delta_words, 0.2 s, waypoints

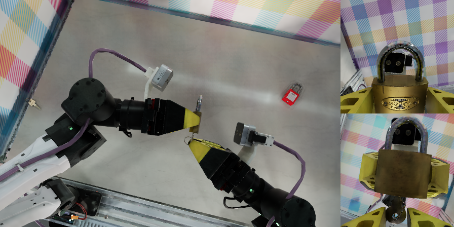R 49 414 52, -79 -21 58, -1 95 33, 19. L 44 406 98, 99 -1 -11, -3 -98 -19, 47. Camera 748, 1 96 27, 100 -1 0

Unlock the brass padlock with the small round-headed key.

R left 5 down 6 near 8 ccw 3 close 19 L away 1 tipaway 0 close 45
